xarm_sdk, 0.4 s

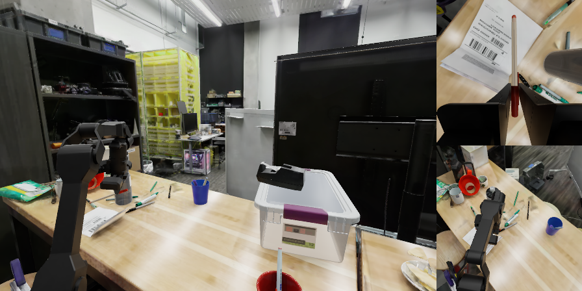R 323 302 119, 2 21 -98, 74 65 16, 8. Camera -113 -427 442, 83 52 -19, 53 -85 0
arm.set_servo_cartesian([323.3, 302.0, 118.8, 170.9, -8.4, 132.4])
arm.set_gripper_position(80)

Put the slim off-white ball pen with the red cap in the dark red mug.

arm.set_servo_cartesian([414.1, 155.9, 144.1, 158.9, 3.4, 125.6])
arm.set_gripper_position(0)
